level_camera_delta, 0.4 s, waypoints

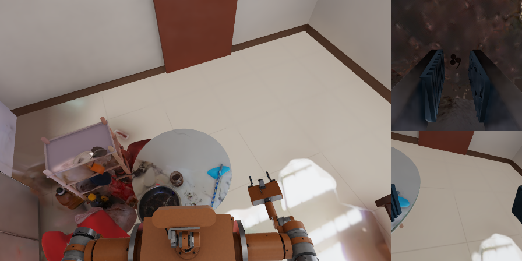R 328 1212 481, -5 35 93, 95 -29 16, 88. L -232 1436 301, -8 99 14, 82 -1 57, 19. Camera 1470, -2 83 55, 100 2 0

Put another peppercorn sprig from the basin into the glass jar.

L498506499500504500499
